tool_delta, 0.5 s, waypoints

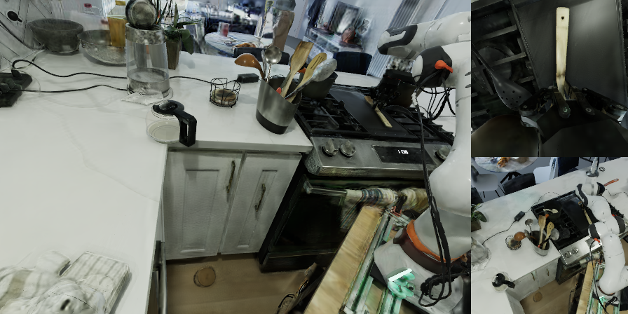R 756 393 1013, -1 99 -16, -99 1 15, 21. Camera 439, 10 62 78, 99 -17 0

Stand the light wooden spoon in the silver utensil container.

R570615335503483507479
